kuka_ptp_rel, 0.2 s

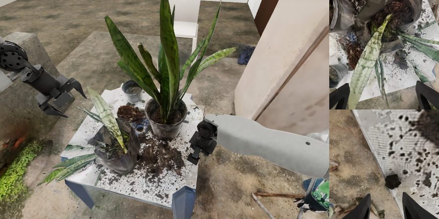R joints -52 -41 81 99 30 -3 80, 493 -97 48, -1 -2 -100, 56 83 -2, 39. L joints 75 80 -77 -106 9 -17 77, 522 373 331, 7 -32 -94, -74 61 -27, 84. Torso joints -450. Base. Camera 157 60 743, 65 1 -76, 1 -100 0

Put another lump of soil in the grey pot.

R: PTP_REL {A1 0.00, A2 0.45, A3 0.00, A4 -0.48, A5 0.00, A6 0.00, A7 -1.05}
R: GRIP(40.3)
L: GRIP(84.8)
